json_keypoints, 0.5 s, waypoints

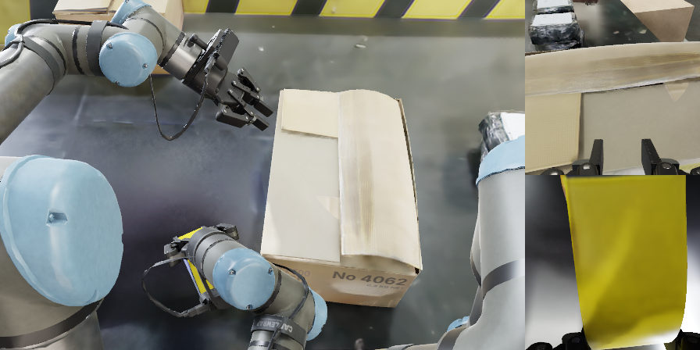R 404 113 100, 58 37 -73, -46 88 9, 56. L 591 -33 253, -22 -79 -57, -97 26 0, 36. Camera 3 0 855, 59 -4 -80, -2 -100 3
{"right": {"points": [335.1, 68.6, 187.2, 421.7, 79.9, 96.6, 387.0, 146.9, 103.5]}, "left": {"points": [617.1, 62.0, 321.7, 564.4, -25.8, 253.3, 618.1, -40.2, 253.1]}}

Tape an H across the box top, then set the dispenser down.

{"right": {"points": [335.0, 67.9, 181.0, 412.5, 96.8, 92.2, 396.1, 128.6, 95.4]}, "left": {"points": [617.3, 62.0, 321.6, 564.1, -25.7, 253.2, 618.4, -40.3, 252.8]}}
